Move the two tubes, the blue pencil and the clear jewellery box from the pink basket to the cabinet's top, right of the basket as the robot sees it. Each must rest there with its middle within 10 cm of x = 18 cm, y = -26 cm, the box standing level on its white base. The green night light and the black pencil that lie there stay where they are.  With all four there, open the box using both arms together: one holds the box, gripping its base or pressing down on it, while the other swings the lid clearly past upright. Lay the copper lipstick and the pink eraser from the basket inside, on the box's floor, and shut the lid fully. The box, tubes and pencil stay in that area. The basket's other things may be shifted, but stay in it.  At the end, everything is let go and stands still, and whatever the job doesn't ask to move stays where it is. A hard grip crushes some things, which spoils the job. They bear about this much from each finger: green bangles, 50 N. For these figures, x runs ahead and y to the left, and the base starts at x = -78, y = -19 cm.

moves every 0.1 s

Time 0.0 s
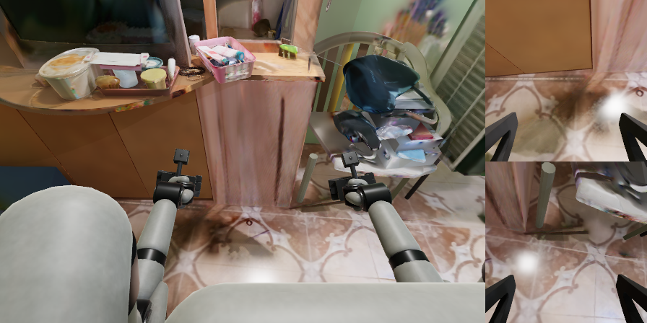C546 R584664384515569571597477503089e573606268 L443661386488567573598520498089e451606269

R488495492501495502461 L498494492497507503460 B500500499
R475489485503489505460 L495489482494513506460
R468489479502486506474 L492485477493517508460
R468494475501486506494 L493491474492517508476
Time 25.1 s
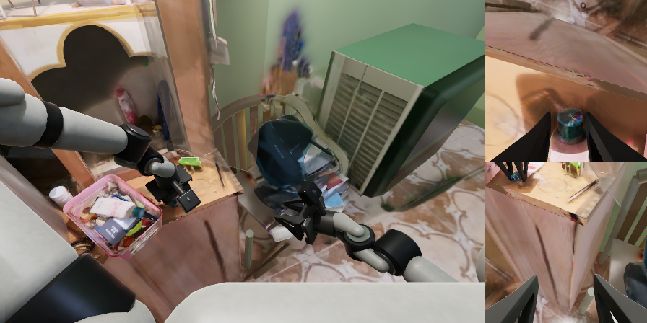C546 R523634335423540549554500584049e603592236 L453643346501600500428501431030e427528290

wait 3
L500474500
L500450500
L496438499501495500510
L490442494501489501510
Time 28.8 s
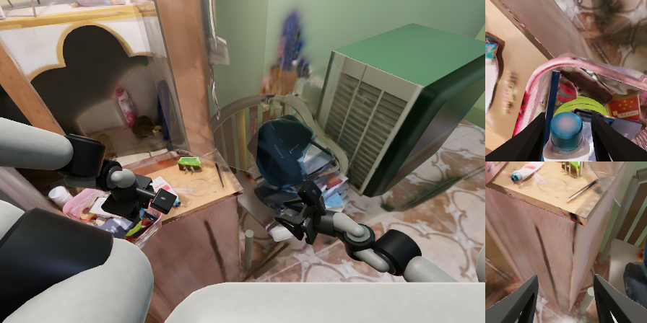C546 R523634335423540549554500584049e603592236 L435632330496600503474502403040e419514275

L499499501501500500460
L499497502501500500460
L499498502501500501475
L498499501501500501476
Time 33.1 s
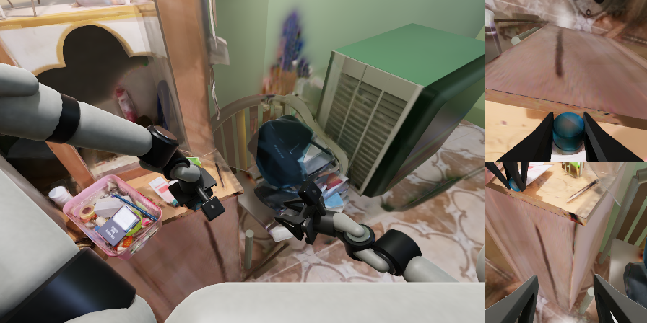C546 R523634335423540549554500584049e603592236 L469640341501600502422502437025e430525292

L501506504
L501506504
L501503505501500499514
L501501504501500499512
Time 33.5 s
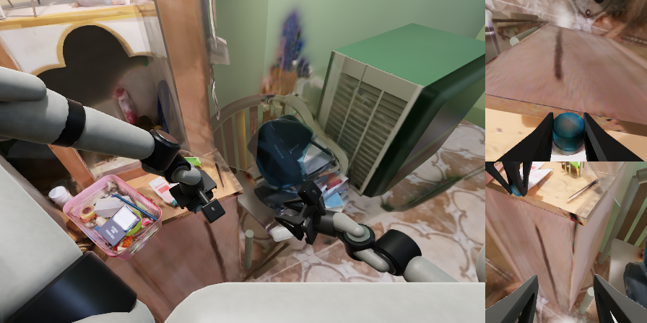C546 R523634335423540549554500584049e603592236 L469642341500600502422502437030e430527293

L501499504502501499511
L501499502
L501499502
L501499502
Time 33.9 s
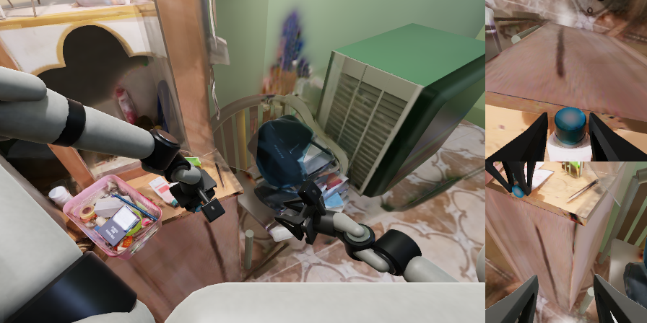C546 R523634335423540549554500584049e603592236 L469642342501600503422503437036e430527293

hold
hold
hold
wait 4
L500476499
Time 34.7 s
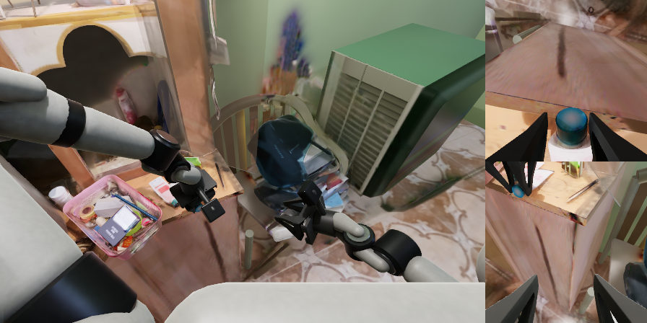C546 R523634335423540549554500584049e603592236 L470641342501600504422503438036e430526292

L500454498
L489442502502496503483
L478445505504493505483
L468467500504490507490
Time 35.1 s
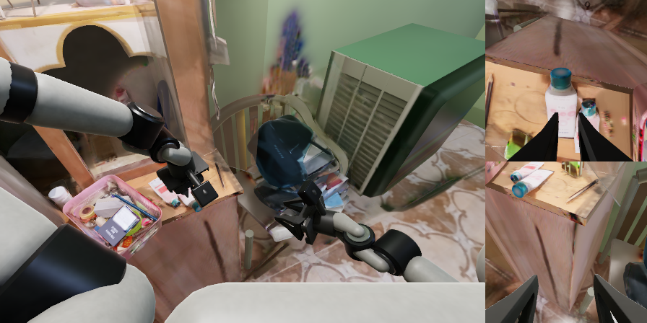C546 R523634335423540549554500584049e603592236 L464623342497600507425502434017e426515285

L465483500505489508500
L469493499504492507500
L470494498504492507500e493494488
L466493500506490508500
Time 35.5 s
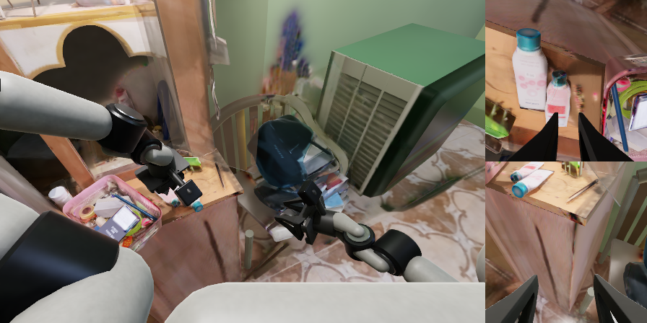C546 R523634335423540549554500584049e603592236 L451621341486598512434500425017e424511280

L470494499505491507500
L471494500505492507500
L467494501505491508500
L470495500505491506500
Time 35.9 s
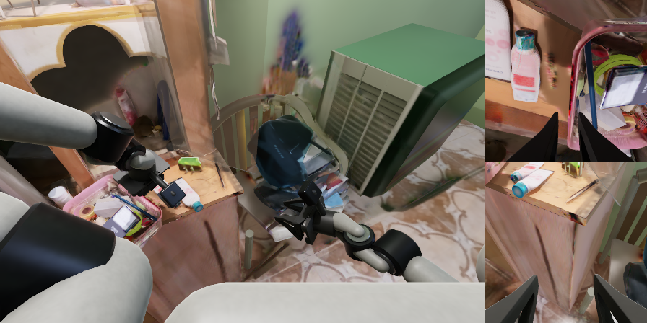C546 R523634335423540549554500584049e603592236 L438621340475596515445499417017e423509277

L473495500505492506500
L474494500505493506500
L475495500504494506500
L481495500503495505500
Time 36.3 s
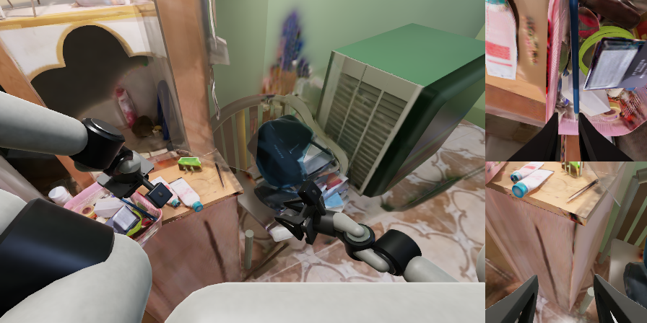C546 R523634335423540549554500584049e603592236 L428620340466592518453500412017e423508276

L487500502502497503500
L490504502
L491506502501498502500e503502507
L492506501e504501507
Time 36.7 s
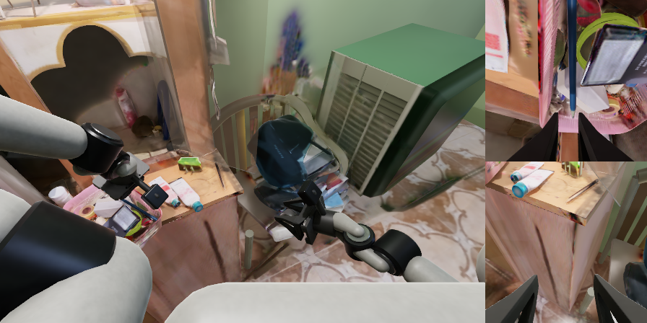C546 R523634335423540549554500584049e603592236 L425622341464591519455500411017e423509277

L493504501
L493503502
L494503502
L495504501500499501500
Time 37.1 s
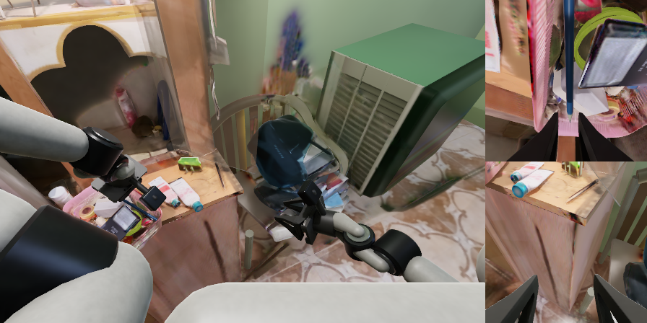C546 R523634335423540549554500584049e603592236 L423624341463591518456500410017e423510279

L497501502
L498499502
L497497502
L498497502
L498497502
L498497502
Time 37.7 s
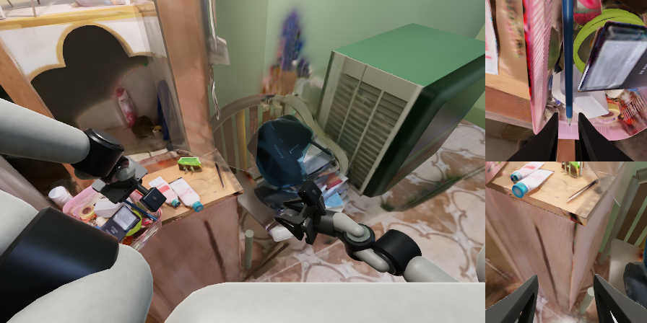C546 R523634335423540549554500584049e603592236 L422625341463591518456500410017e423511279

L498497502
L499498501
hold
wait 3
L496506501
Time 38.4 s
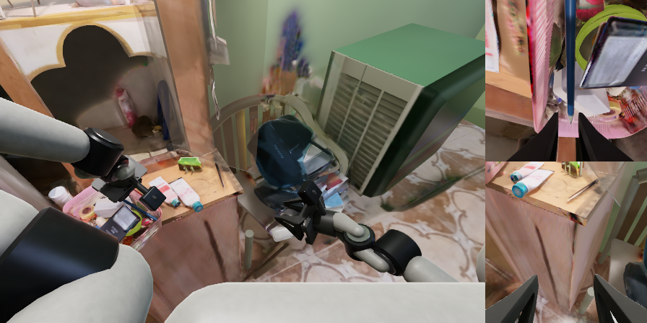C546 R523634335423540549554500584049e603592236 L422625342462591519456500410017e423511279

L493513502
L492519501500499500500
L494520502
L497512501
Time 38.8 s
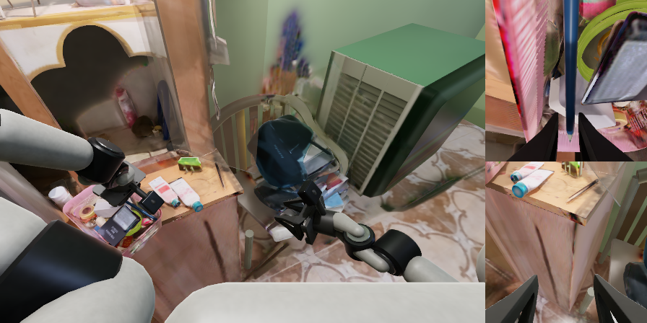C546 R523634335423540549554500584049e603592236 L419632343461591518457500410017e422516281

L499504499
L502499500500500499483
L502499500500500499483
L501499500500500499495
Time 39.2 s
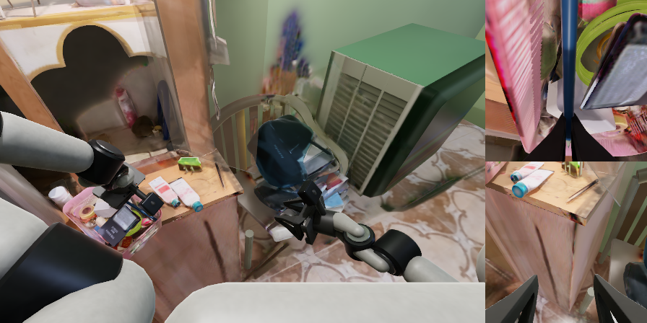C546 R523634335423540549554500584049e603592236 L418632343461590518457500410004e422517281

hold
hold
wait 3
L501484500
L501469500
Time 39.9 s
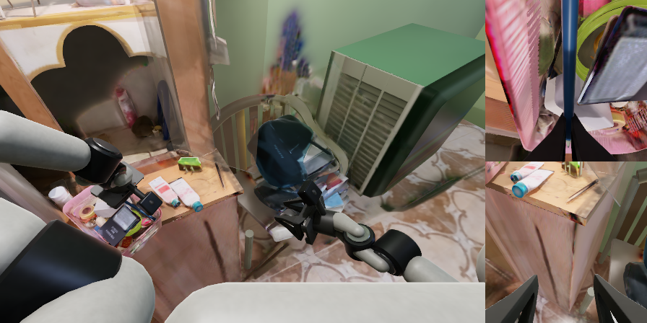C546 R523634335423540549554500584049e603592236 L418629342462591518457500410004e422515280

L500459503
L498458504
L498475500
L500490499
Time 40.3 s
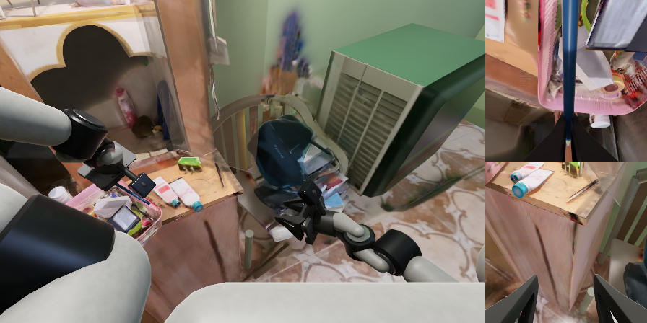C546 R523634335423540549554500584049e603592236 L417617345462590520457503410004e424506276

L500500495
L501502494
L501501495
L500500496
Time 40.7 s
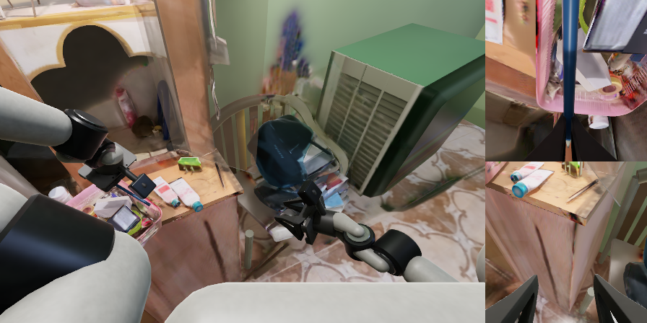C546 R523634335423540549554500584049e603592236 L418617344462591519457501410004e424506276

hold
hold
hold
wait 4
L509503512500496497497
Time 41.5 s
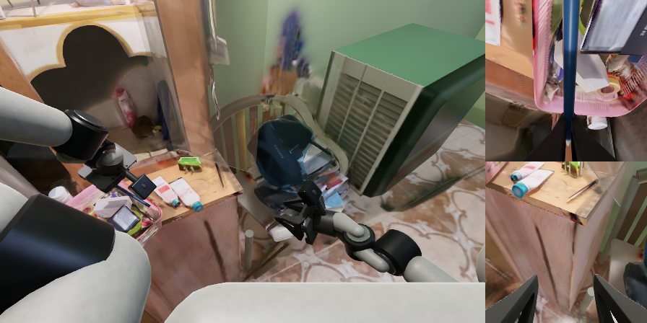C546 R523634335423540549554500584049e603592236 L419618344463591518458500409004e424507277

L517507524500493494497
L520509531502491492497
L511509517500492495497
L512510516500492494497
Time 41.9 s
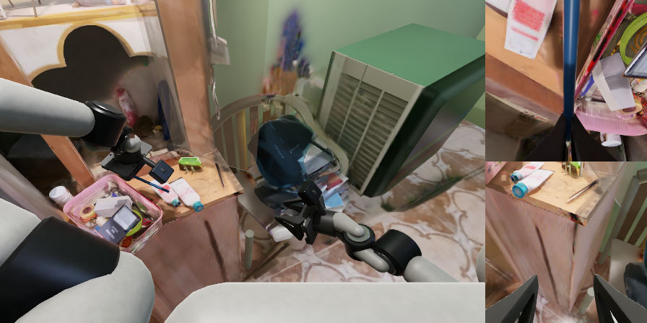C546 R523634335423540549554500584049e603592236 L426620353469594515467504406004e423515281

L515509524500491493497
L519509531501491493497
L511509518500494496497
L512511516499493496497
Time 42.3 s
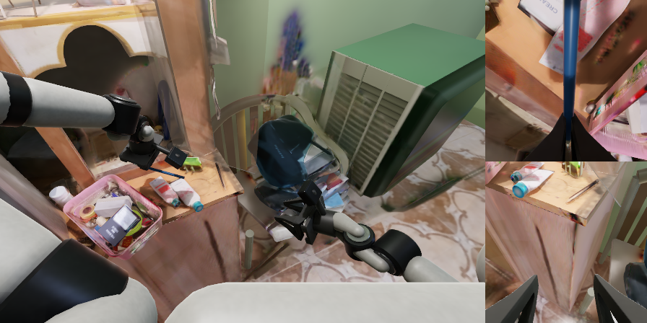C546 R523634335423540549554500584049e603592236 L433624362476596512478507403004e425523286

L516510523500491494497
L521509531501491493497
L513508519500494495497
L506519511499497497497e514511515
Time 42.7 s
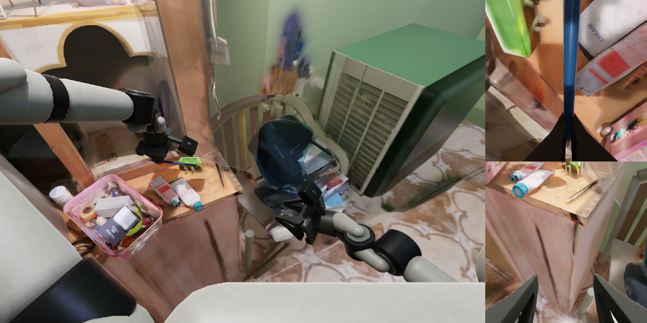C546 R523634335423540549554500584049e603592236 L439627371483598510489508401004e430530293

L502524509500498498497e514513514
L501523511501498499497
L502520508
L502515509502499499497
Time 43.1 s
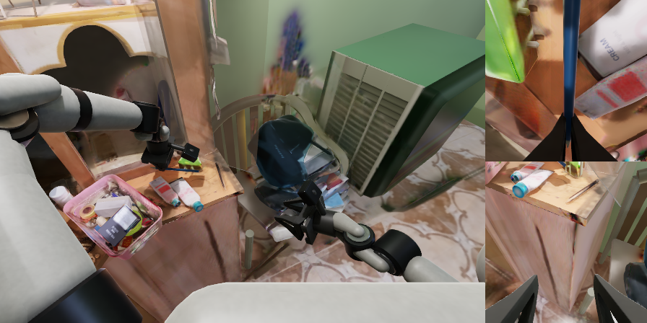C546 R523634335423540549554500584049e603592236 L438637373484598507492506400004e434536297

L502510508
L501508506
L500506505e507502505
L499505505
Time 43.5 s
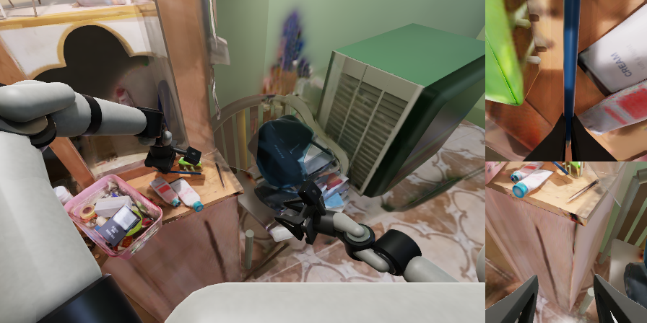C546 R523634335423540549554500584049e603592236 L439641373485598508493507400004e436538299

L498504505
L499504507
L499504505
L500501505502500500514
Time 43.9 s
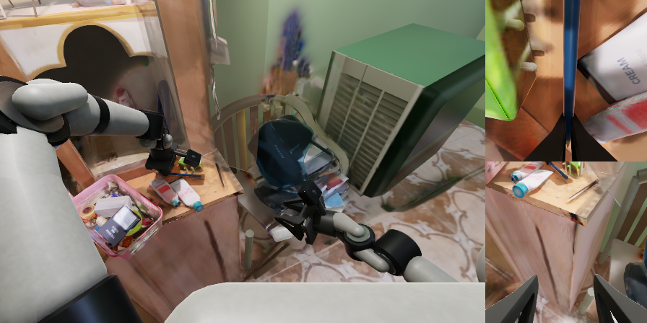C546 R523634335423540549554500584049e603592236 L439643374485598508493507400004e439538301

L500498505502500499513
L498497505502500500511
L498497505
L498497504
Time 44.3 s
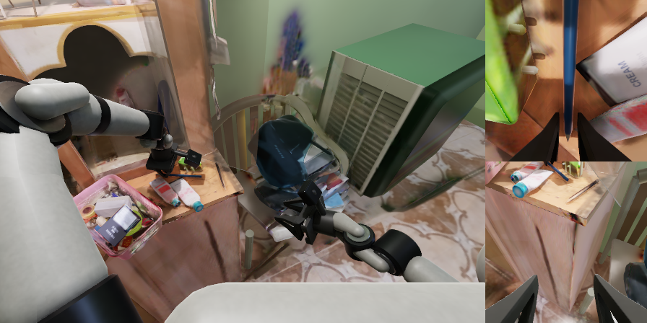C546 R523634335423540549554500584049e603592236 L439643374485599508493507401015e439538301

L498497504
L499498503
L499498502
L499499501
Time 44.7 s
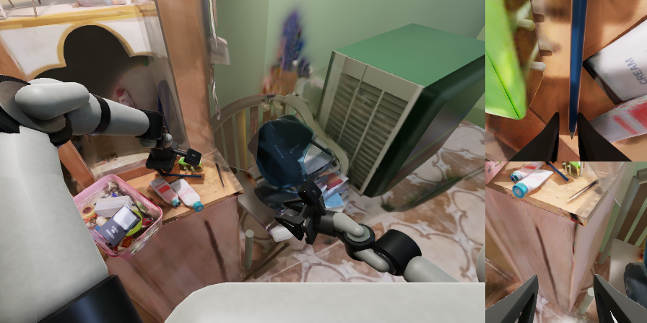C546 R523634335423540549554500584049e603592236 L439643375485598509493508401015e439538301

hold
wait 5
L503477498
L507455496
L504440497500500499500
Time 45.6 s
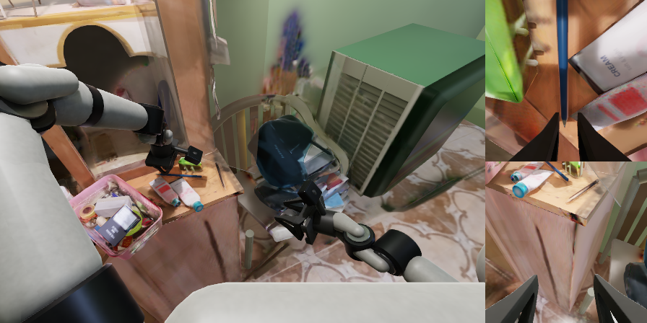C546 R523634335423540549554500584049e603592236 L441635373485598509491508401015e437532299

L497438498
L486462485499497497537e476477476
L478484475498495496537e471490473
L475498470497494495523
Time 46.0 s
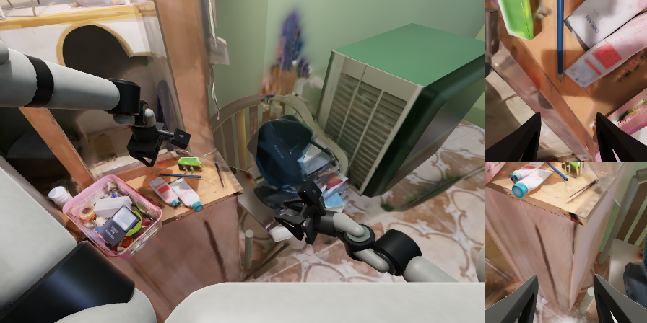C546 R523634335423540549554500584049e603592236 L434623367488599508496508400049e429522291

L476497471497496495500
L477493475499497495500
L478493476499496495500
L479495475498496495500
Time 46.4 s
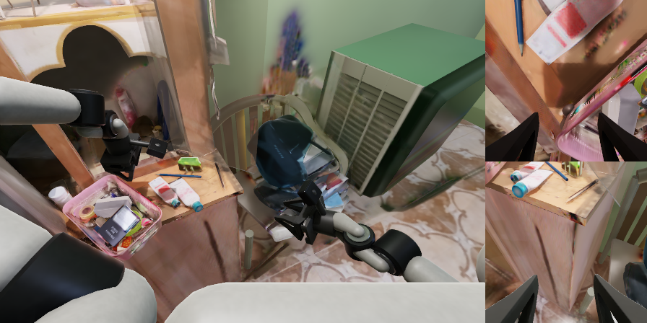C546 R523634335423540549554500584049e603592236 L423623357493600505503505400051e421521281

L479495475498497495500
L479494476499497495500
L481495476499497495500
L484494479499497495500
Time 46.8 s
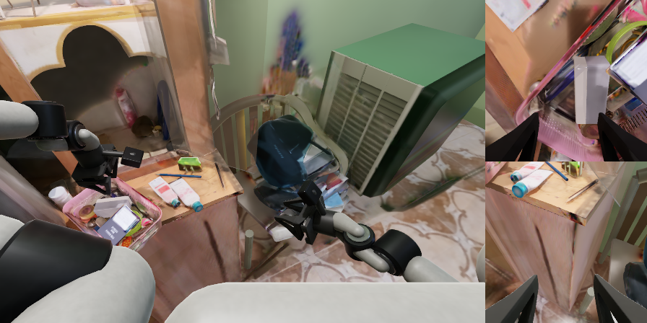C546 R523634335423540549554500584049e603592236 L413623346499600502510502400051e416519273

L487494484499498496500
L491494488499499497500
L495495493
L498501496
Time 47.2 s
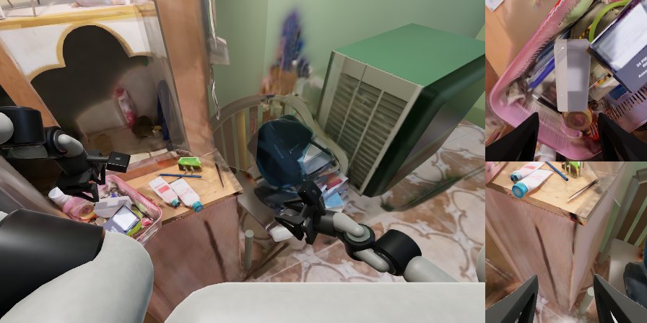C546 R523634335423540549554500584049e603592236 L409623341502600501512501401051e415518270

L500505498
L500507498500500499500
L501508498
L500506500
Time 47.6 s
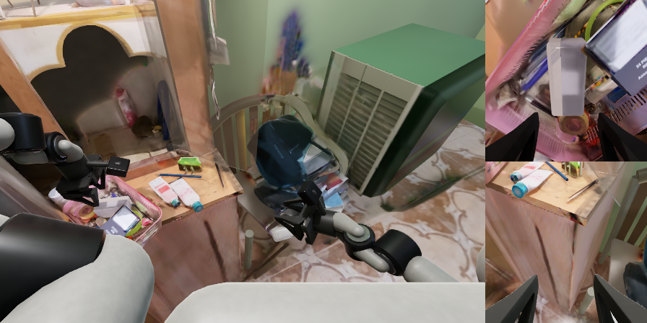C546 R523634335423540549554500584049e603592236 L408626340502600500512500401051e414520270

L500505501
L500505501
L501504501
L501501501
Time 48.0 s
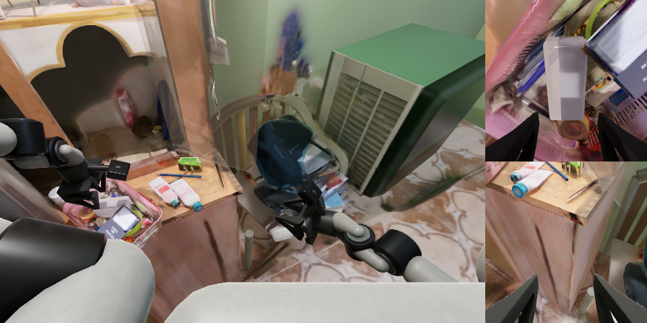C546 R523634335423540549554500584049e603592236 L407628339502600500512500401051e414522270

L502499502
L502498502
L502498502
L502498502
L502498502
L502498502
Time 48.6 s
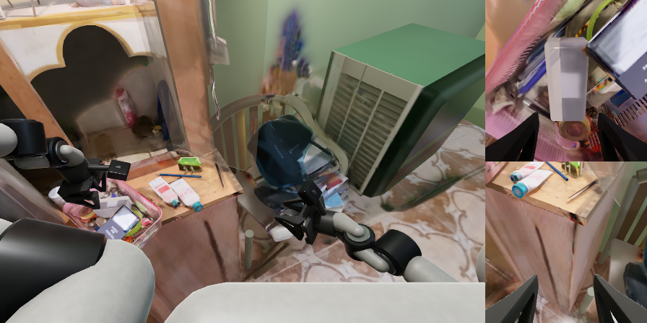C546 R523634335423540549554500584049e603592236 L408628340502600501512500401051e413522270

hold
hold
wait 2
L501509499500499499500
L501520499
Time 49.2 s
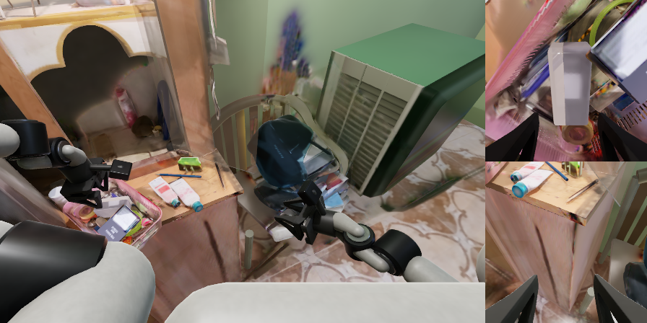C546 R523634335423540549554500584049e603592236 L409630341503600502511501401051e413524270

L500528497
L499529495498497500500
L498517496
L497506497
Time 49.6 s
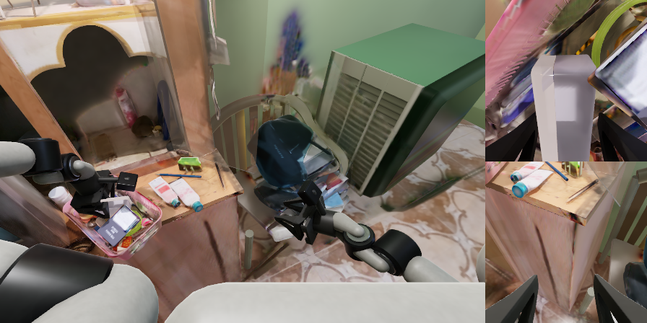C546 R523634335423540549554500584049e603592236 L409639339504600500513499401051e412531271

L498499500500499500477
L498498501501499501477
L498497501501499501488
L498498500500499500492
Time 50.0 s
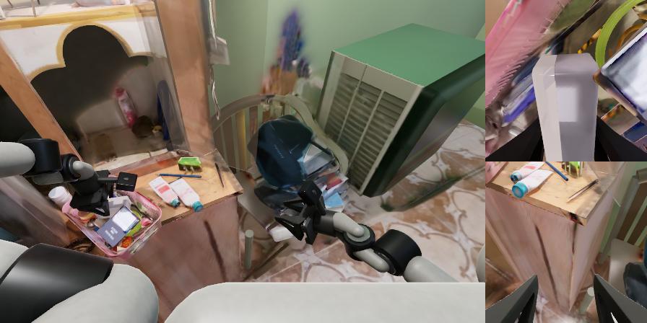C546 R523634335423540549554500584049e603592236 L409639340504600501513500401037e412531271

L499498500500500500492
L500498500500500500492
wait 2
L500497501495500499490
L500496502489500498490
L499493503487500499490
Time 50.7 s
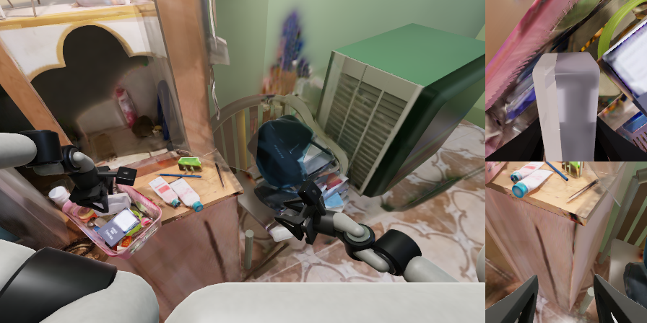C546 R523634335423540549554500584049e603592236 L408637341505600493514492401037e414531274

L499494500487501499490
L502479498494501499490
L504464499501500500490
L512457504511500501490
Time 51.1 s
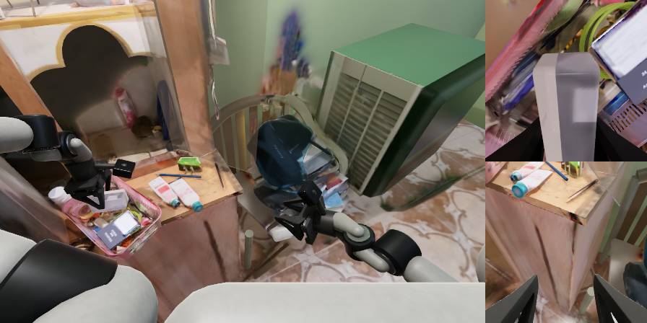C546 R523634335423540549554500584049e603592236 L409629339505599486514486402037e415526274

L517457510519501503490
L515474509514501501490
L507485509506501500490
L499495506
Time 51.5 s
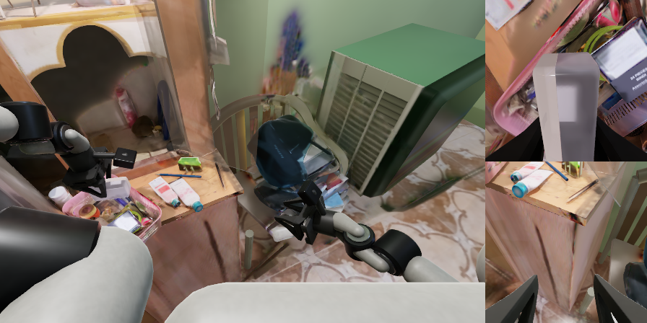C546 R523634335423540549554500584049e603592236 L414620341504600500513499401037e414518268

L498499501
L498499501
hold
hold
hold
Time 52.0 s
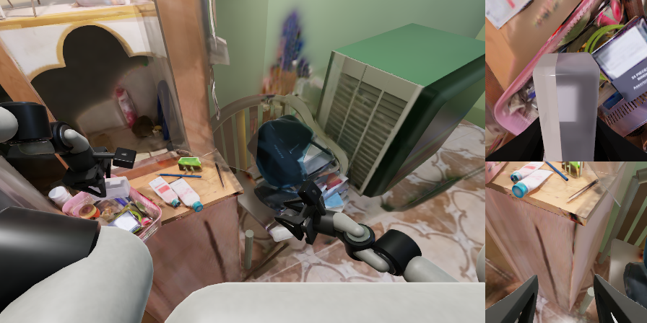C546 R523634335423540549554500584049e603592236 L414620341504600500513500401037e414518268

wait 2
R487492502493500504500 L513495504506504499490
R473485504487499508500 L526491506512509498490
R464474506486497511500 L536489507514512497490
R465471508486497510500e489505529 L535486510514512498490
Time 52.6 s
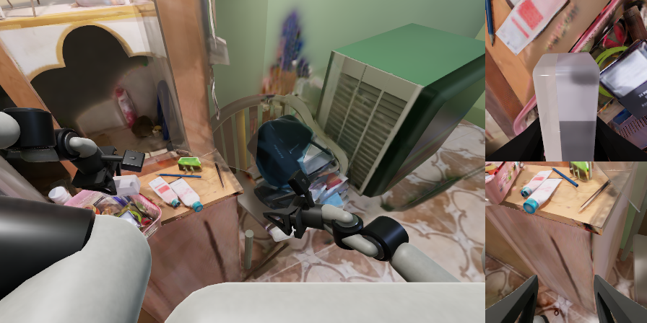C546 R514630335418540541552521583049e599595241 L422619343506599515503515401037e414515266

R466475508486497510500e488504531 L532489509514512498490
R467476509486498509500 L531494506513512497490
R470481510485499508500 L529497505513511497490
R467478508485499509500 L529497505514511498490
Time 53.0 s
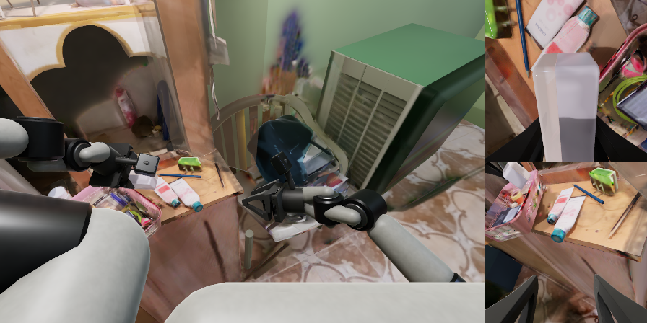C546 R501622337412537530545545577049e592599252 L433617347512594533489534407037e414514264

R467478508485499509500 L530498504513512497490
R467478507485498509500 L529499503513512497490
R466481507486498509500 L528500503513511497490
R469485507489499507500 L528502499511510497490e494513497
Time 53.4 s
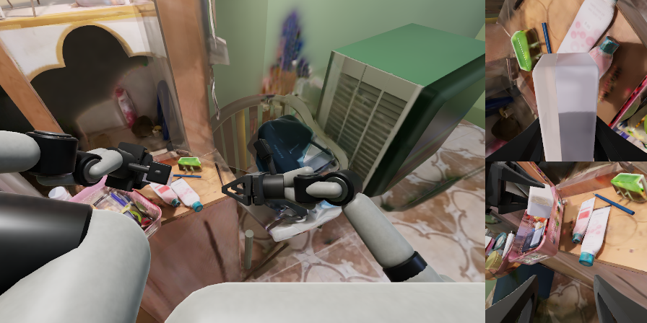C546 R488615340407531521537565566049e580603260 L442616350521585548475552418037e413515264

R478490504493499505500 L520502499506507498490e495511496
R483495503496499502500 L519500501507507497490
R485499503498499501500 L520498503509508498490
R484499502498499501500 L521499501508507498490
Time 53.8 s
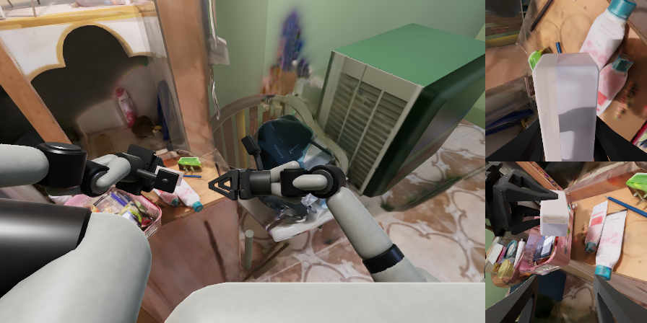C546 R481614341406528518533571563049e574604264 L449616351527579555469562428037e412519263

R491499502 L515501498504504498490
R493500503 L511499500503503499490
R493502502 L510498501504504499490
R492502502 L512499500504504499490
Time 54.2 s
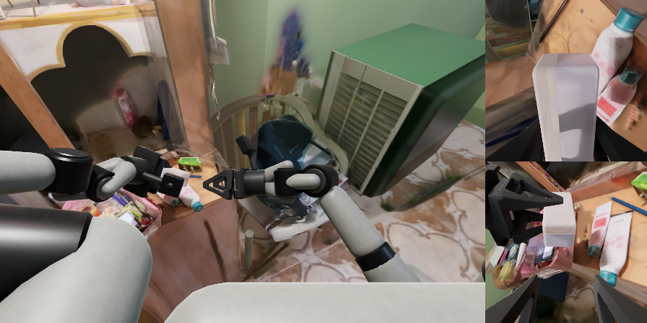C546 R478614341405527518532571562049e572604265 L452616351531575558466566433037e411522263

R493501503 L512500499504504498490
R493501503 L513499500504504498490
R493501503 L511499500504504499490
R494501502 L510499499503503499490
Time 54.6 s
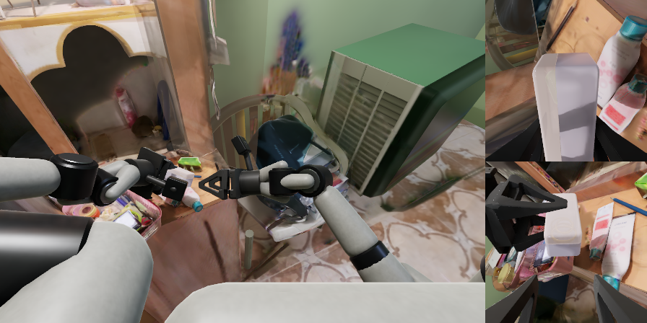C546 R476615342405527518532571562049e570604266 L455616352534571561464570438037e410525263

R497501502 L507499498
L505499499
L504499499
L503499499
